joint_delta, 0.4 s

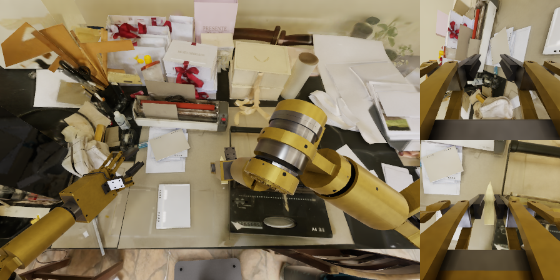R joints -17 95 38 -59 32 102 57, 509 -39 143, 38 3 -93, 6 -100 -1, 21. L joints 52 56 -27 -122 -1 81 4, 543 244 151, 76 -30 -57, -63 -17 -76, 40. Camera 306 34 703, 47 -5 -88, -4 -100 4

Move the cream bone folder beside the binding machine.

R491528492511486496519497 L487505516500502513488501
